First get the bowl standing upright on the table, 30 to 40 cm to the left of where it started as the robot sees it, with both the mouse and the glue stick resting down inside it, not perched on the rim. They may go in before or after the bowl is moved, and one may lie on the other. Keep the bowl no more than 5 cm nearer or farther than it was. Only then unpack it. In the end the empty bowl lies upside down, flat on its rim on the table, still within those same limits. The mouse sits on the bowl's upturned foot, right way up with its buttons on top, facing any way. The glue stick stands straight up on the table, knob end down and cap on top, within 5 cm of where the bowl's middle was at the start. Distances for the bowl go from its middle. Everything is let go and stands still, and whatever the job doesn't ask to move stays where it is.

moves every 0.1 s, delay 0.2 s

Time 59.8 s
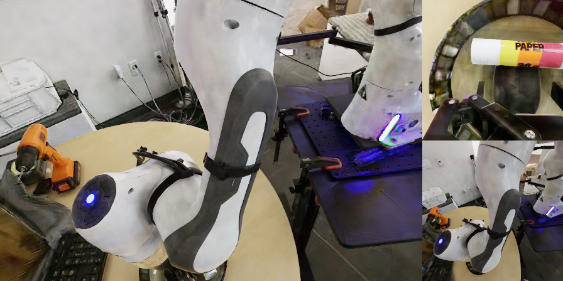C544 R468650298512599510553502415084e532503337

R496507498498498501500
R496505498497498501500
R496503498497498501500
R496502498497498501500
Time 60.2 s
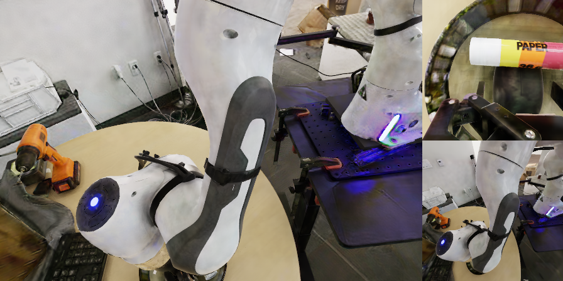C544 R468652298512599510553502415084e532504336

R496502498497498501500
R497502498497498501500
R498502499
hold
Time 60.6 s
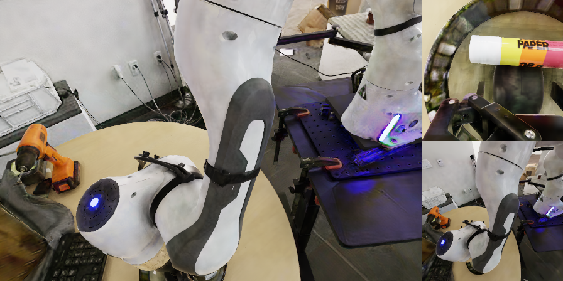C544 R467652297512599509554501416084e532505336

hold
hold
hold
R502499500
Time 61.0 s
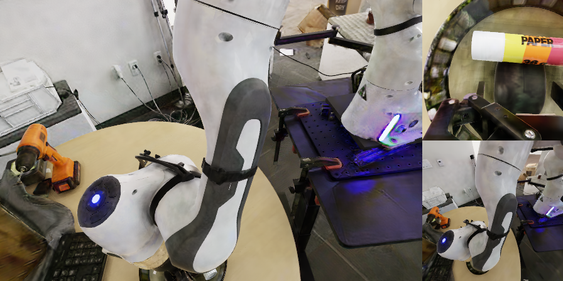C544 R466652297511599507555500417084e531505337

R502499500
hold
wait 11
R500498500501501500460
R500498500501501500460
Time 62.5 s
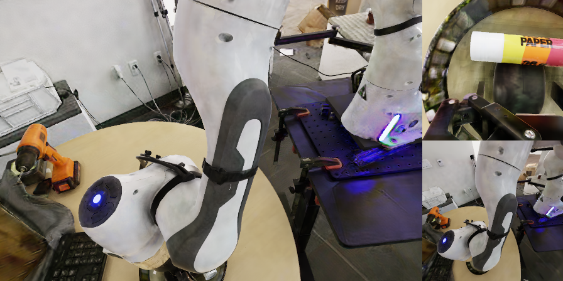C544 R467652297511599507555500417082e531505337

R501499500501501500460
R501499501501501500460
R501500501501501500460
R501500501501500500460
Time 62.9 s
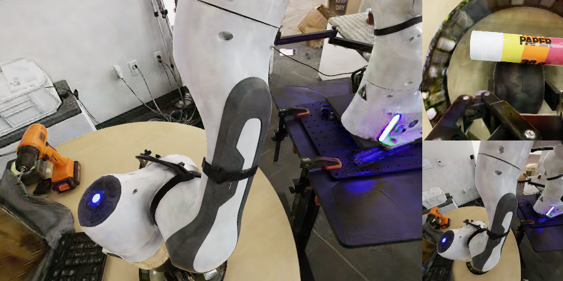C544 R466652297511599507555500416063e531505337

R501500501501500500460
hold
hold
hold
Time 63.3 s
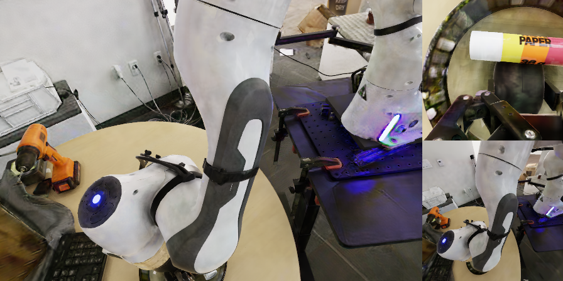C544 R466652297511599507555500416063e531505337

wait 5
R496489499
R492477496
R492459496
R492445496
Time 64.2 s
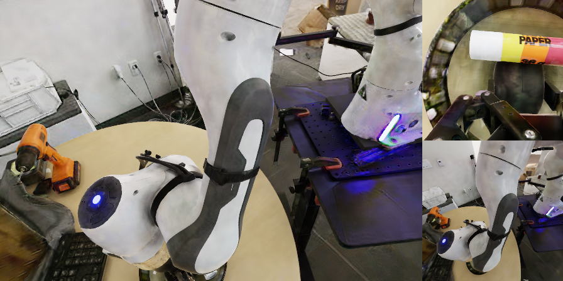C544 R466650297511599508555500416063e533502337

R504438510
R518437525500501500490
R536454546500502499490
R548470562501502498490
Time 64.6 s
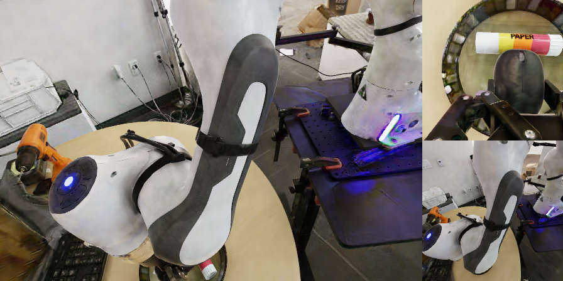C544 R465636297511599508554501416063e536494340

R555486570500502498490
R555496572499502499490
R551505567
R546510561498500501490
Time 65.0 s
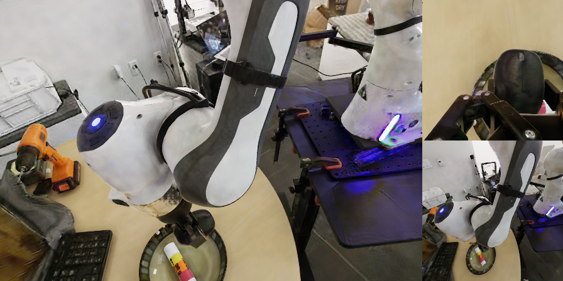C544 R480630317515598511551501414063e543481347

R532520544
R520528529498499502490
R506537513497498502490
R496544503497497503490
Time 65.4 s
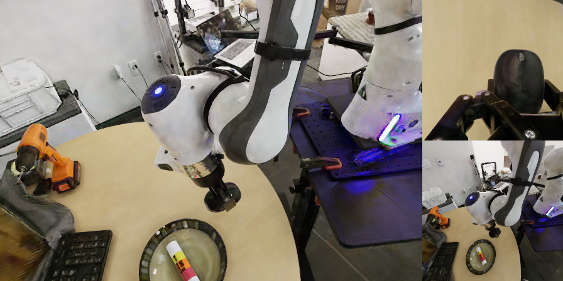C544 R495636335517598511548501412063e545478352

R490548498497497503490
R487549496498497502490
R485540494498498502490
R482532493498498502490
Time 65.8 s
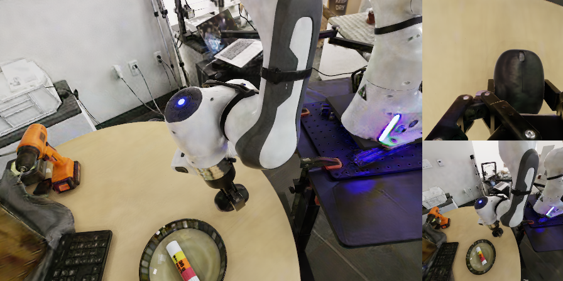C544 R498647337517598511548501412063e541482351

R481521492497498502490
R481513492497498502490
R482508492497498503490
R483507492497498503490
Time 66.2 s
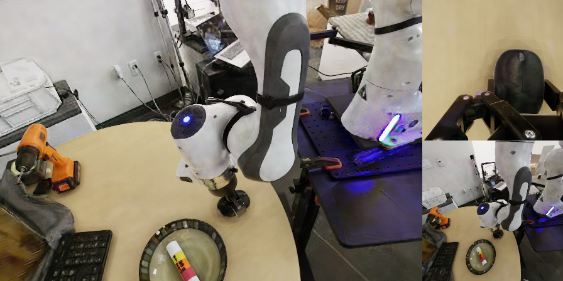C544 R498652337517598511549501413063e537486349

R484506492497498502490
R484507493497498502490
R487506494497498502490
R491506496
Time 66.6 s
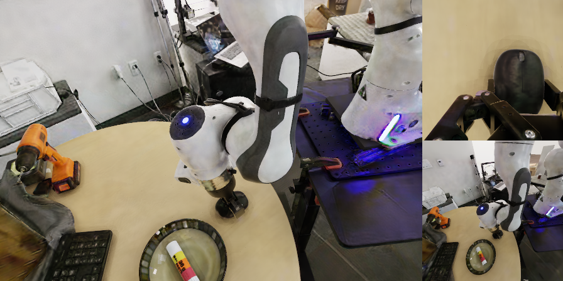C544 R496652336516598510549501413063e537487349

R496504498
R499502498
hold
hold
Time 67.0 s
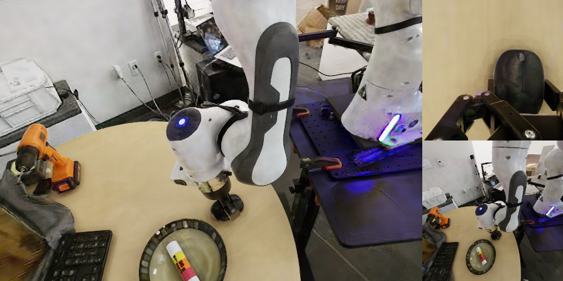C544 R493654335515599508550500413063e535489350

hold
hold
hold
hold
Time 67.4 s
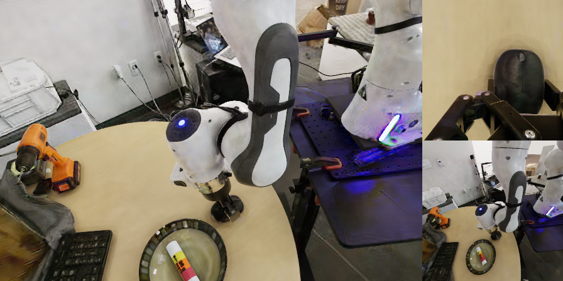C544 R493654334515599508550500414063e535489350

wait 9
R501499501501500500519
R501499501501500500519
R501499501501501500519
R501499501501501500512
hold
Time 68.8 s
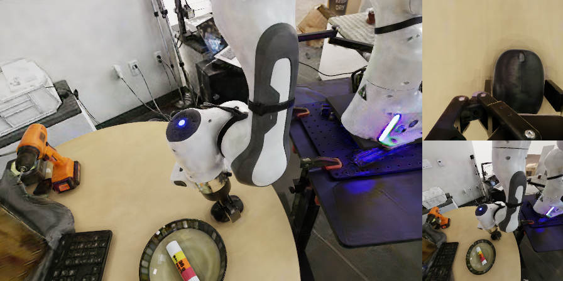C544 R493654335515599509550500414080e535489350

hold
hold
hold
hold
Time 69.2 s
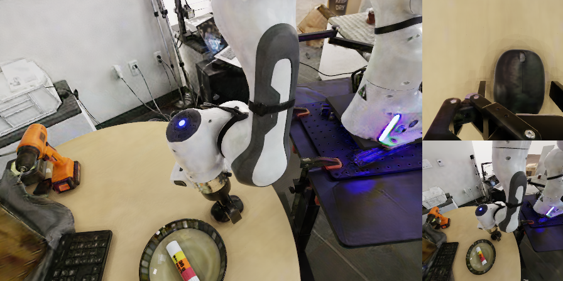C544 R493654335515599509550501413081e535489349

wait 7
R500485500
R500471499
R498448497499504498500
R496429494499508497500
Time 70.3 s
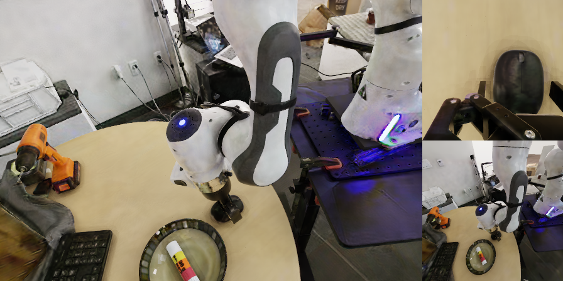C544 R493652335515599509550501413081e537486350

R486433482497526492500
R477444470495543487500
R467465460493555484500
R458485454492560482500
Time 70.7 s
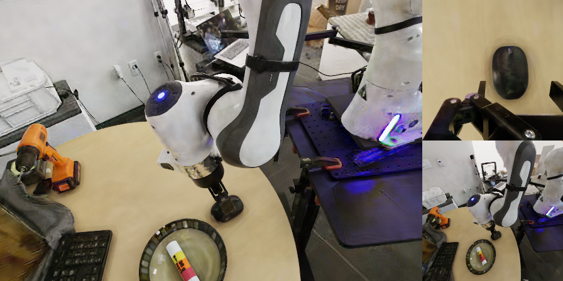C544 R490631330524597503524497403081e543479354

R453501452492562481491
R451512450492563479491
R450520449492562479483
R450522449492562479490
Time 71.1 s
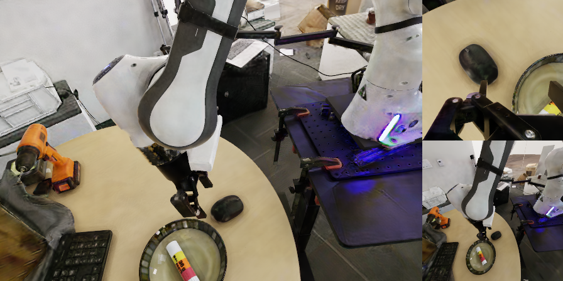C544 R481625320533593481468492406072e541480356

R455521454493554482486
R460519460493546484495
R471514471494530489500
R479511481496518494500
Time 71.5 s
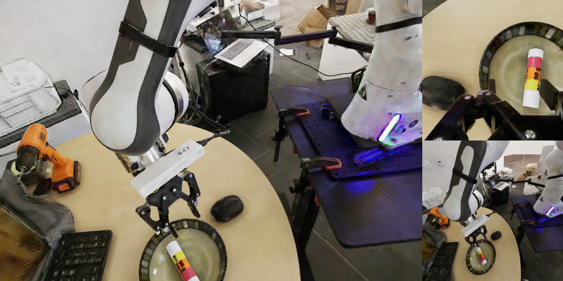C544 R469629307531585456419499441056e533489356

R485508489497509497500
R488507492497506499500
R489507493497504499500
R490507493497504499500
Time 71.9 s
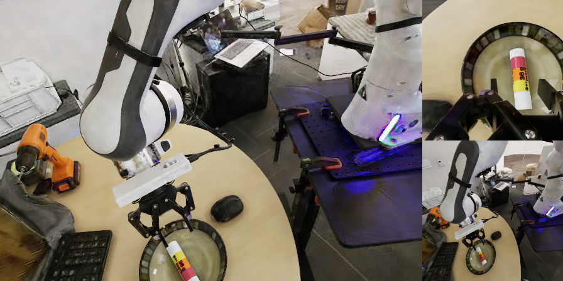C544 R467630305529583453414502449056e531492356

R491508495497503500500
R494507497
R496505499
R498502499
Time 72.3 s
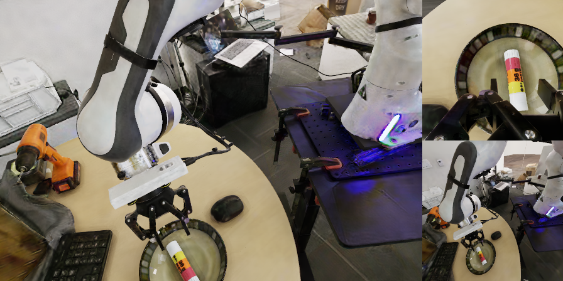C544 R465631303529582450412501452056e529493357

hold
hold
hold
R501499502
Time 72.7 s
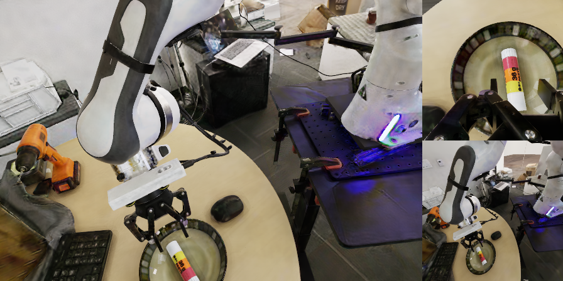C544 R464632303528582450412501452056e528494357

R502499502
R502499502
R502499502
R502499502
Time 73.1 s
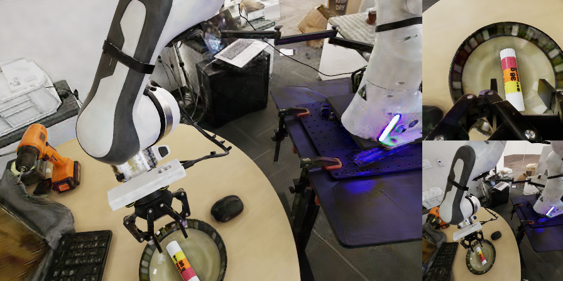C544 R464632302528582450413500452056e529494357

R502499502
R502499502
R502499502
R502499502
R502499502
R502498501
R501498500
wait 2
